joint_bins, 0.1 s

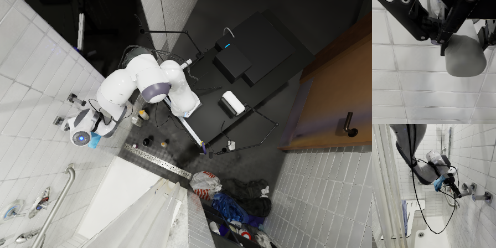R joints -8 8 -8 -125 -50 146 87, 584 -231 696, 23 -52 -82, -90 -43 1, 39. Camera 199 300 1770, -11 -13 -98, -77 64 0

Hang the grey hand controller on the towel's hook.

132 130 125 128 105 126 149 1
